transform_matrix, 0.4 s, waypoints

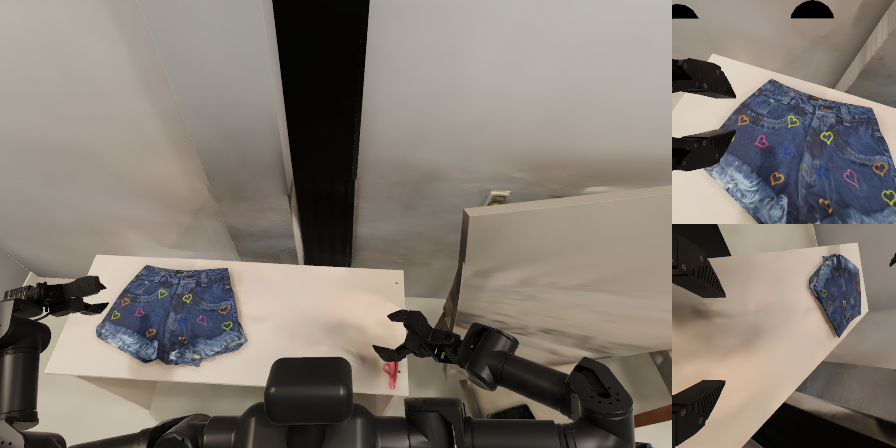R 314 -191 151, 36 65 -67, 87 -49 -1, 96. L 413 627 201, 44 -5 -90, -88 -23 -42, 40. Camera -81 -46 1304, 56 -1 -83, -1 -100 1
right matrix: 0.332 0.873 0.356 0.314 0.585 -0.487 0.649 -0.191 0.740 -0.007 -0.672 0.151; gripper: 0.096
left matrix: 0.185 -0.878 0.441 0.413 -0.971 -0.233 -0.055 0.627 0.151 -0.419 -0.896 0.201; gripper: 0.040

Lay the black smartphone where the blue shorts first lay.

right matrix: 0.359 0.889 0.286 0.271 0.786 -0.453 0.420 -0.304 0.503 0.074 -0.861 0.062; gripper: 0.097
left matrix: 0.186 -0.875 0.447 0.412 -0.970 -0.236 -0.057 0.627 0.155 -0.423 -0.893 0.204
